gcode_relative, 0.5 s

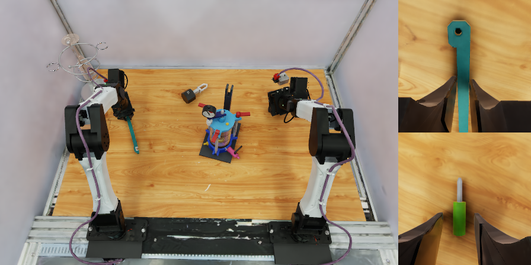R 509 -286 21, 67 26 -70, 36 -93 0, 39. L 460 342 19, 36 13 -92, 36 -93 2, 13. Camera -163 7 962, 50 3 -86, 2 -100 -2

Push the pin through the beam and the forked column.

T1 G91 G1 X0.1 Y-0.3 Z-0.5 A0.0 B0.0 C0.0 S39.0
T2 G91 G1 X0.0 Y0.0 Z0.0 A0.0 B0.0 C0.0 S0.0
